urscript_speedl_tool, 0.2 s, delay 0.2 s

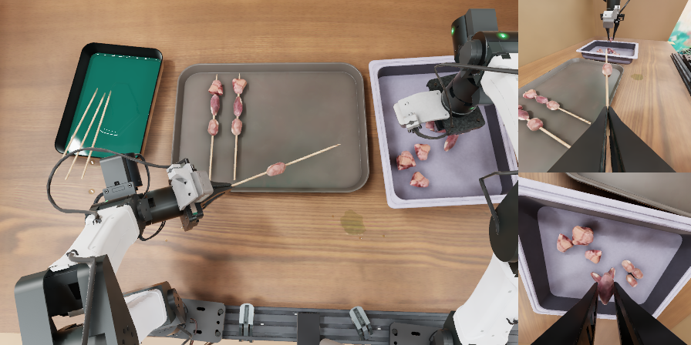R 307 775 341, 0 100 2, -24 -2 97, 21. L -96 778 215, 88 33 34, 36 0 -93, 3. Camera 880, -4 95 30, 100 4 0

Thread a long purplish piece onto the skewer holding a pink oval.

speedl(in_tool([0.195, 0.043, -0.004, 0.04, 0.01, -0.23]), a=5) # right
rq_move(227) # right
speedl(in_tool([0.000, 0.000, 0.000, 0.00, 0.00, 0.00]), a=5) # left
rq_move(255) # left
